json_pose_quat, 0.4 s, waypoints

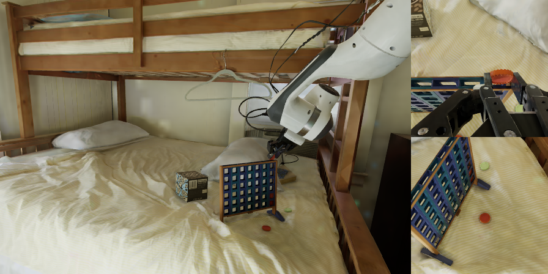R 642 -235 362, 59 -23 -78, -36 -93 1, 30. Camera 193 593 609, 70 -68 -20, -69 -72 4
{"arm": {"position": [0.642, -0.235, 0.362], "rotation": [0.065, 0.927, -0.171, 0.327], "gripper": 0.030}}

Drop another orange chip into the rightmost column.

{"arm": {"position": [0.642, -0.236, 0.355], "rotation": [0.066, 0.927, -0.169, 0.327], "gripper": 0.000}}
